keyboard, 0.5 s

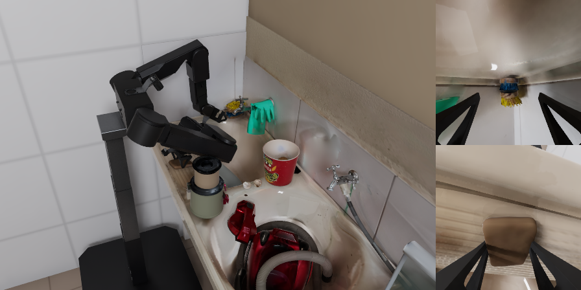R -190 1154 1530, -13 99 -4, -58 -5 81, 64. L 8 1083 1877, 59 62 53, -67 1 74, 99. Camera 1393, 0 56 83, 100 0 0

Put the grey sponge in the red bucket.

R> d2 r3 w3 i1 x44
